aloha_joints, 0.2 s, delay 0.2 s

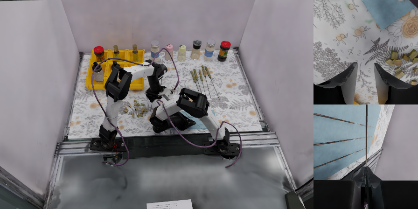R joints 76 125 71 -88 44 60, 137 -152 47, 54 -72 -43, 28 -33 90, 1. L joints -38 113 88 -67 17 83, 277 73 60, -19 -21 -96, -86 51 6, 27. Camera -593 17 1155, 61 3 -79, 4 -100 0
[-0.660, 1.974, 1.541, -1.164, 0.291, 1.448, 0.30, 1.326, 2.179, 1.240, -1.544, 0.763, 1.053, 0.01]

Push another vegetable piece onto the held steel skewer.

[-0.519, 1.801, 1.227, -0.946, 0.259, 1.361, 0.31, 1.326, 2.179, 1.240, -1.544, 0.763, 1.053, 0.00]
